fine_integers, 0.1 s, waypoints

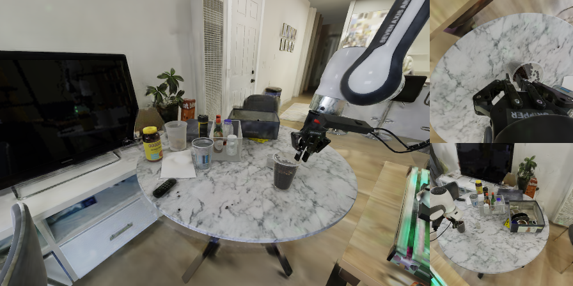R 344 77 129, 10 15 -98, 60 78 18, 25. Camera 158 645 442, 68 -58 -45, -65 -76 0
34431,7733,12896,9915,29226,2693,2464

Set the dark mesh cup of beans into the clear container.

35141,7852,11975,9865,29165,2488,2396
